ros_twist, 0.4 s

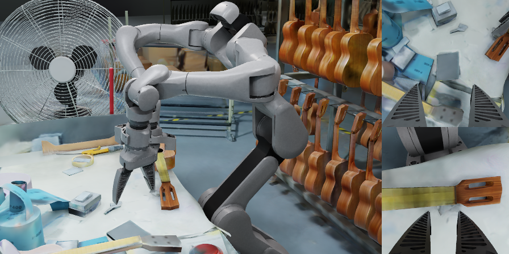R 320 -4 40, 0 0 -100, 22 98 0, 63. L 464 311 188, 6 -16 -98, -94 -34 0, 118. Base. Camera 732 1522 853, -33 -88 -34, -94 35 0

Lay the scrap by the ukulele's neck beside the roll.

right_twist: {linear: {x: -0.011, y: 0.008, z: -0.008}, angular: {x: -0.01, y: 0.01, z: 0.01}}
right_gripper: {position: 0.064}
left_twist: {linear: {x: 0.000, y: 0.000, z: 0.000}, angular: {x: 0.00, y: 0.00, z: 0.00}}
left_gripper: {position: 0.118}
cmd_vel: {linear: {x: 0.000, y: 0.000}, angular: {z: 0.000}}
